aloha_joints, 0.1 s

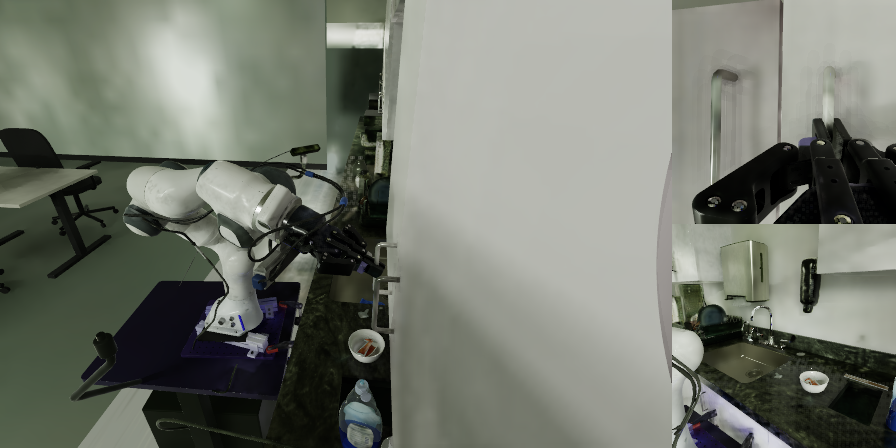R joints 31 -40 -67 -109 -12 159 -27, 442 -528 577, 88 -33 -34, 35 94 0, 9. Camera 388 -977 902, -2 88 -47, 100 3 0
[0.544, -0.704, -1.178, -1.903, -0.209, 2.775, -0.465, 0.10]

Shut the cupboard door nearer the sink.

[0.588, -0.731, -1.203, -1.869, -0.201, 2.745, -0.497, 0.00]
